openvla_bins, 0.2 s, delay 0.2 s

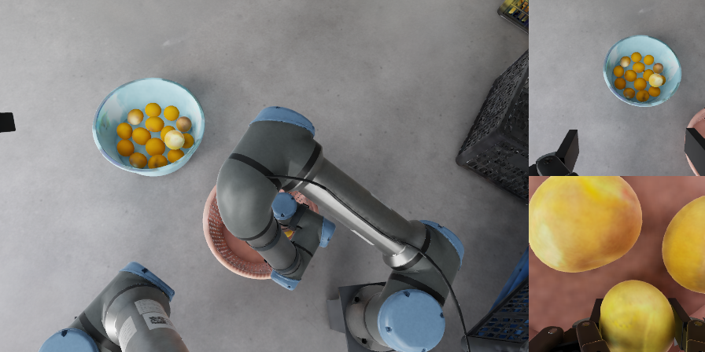R 66 184 1306, 5 34 94, 53 -81 26, 55. L -442 -82 581, -9 -18 98, 99 -7 8, 88. Camera 1323, 5 -32 -95

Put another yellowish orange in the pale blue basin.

128 126 123 128 128 128 42 128 128 128 128 128 128 255
